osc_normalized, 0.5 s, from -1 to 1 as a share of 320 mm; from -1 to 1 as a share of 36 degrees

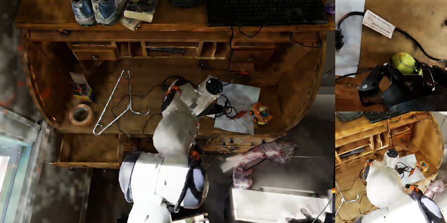R 658 -349 212, 26 -2 -96, 4 100 -1, 58. Camera 255 -106 1222, 34 -7 -94, -20 -98 0

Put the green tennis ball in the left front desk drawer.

[-0.030, 0.228, 0.185, 0.006, 0.046, -0.067, 0.59]
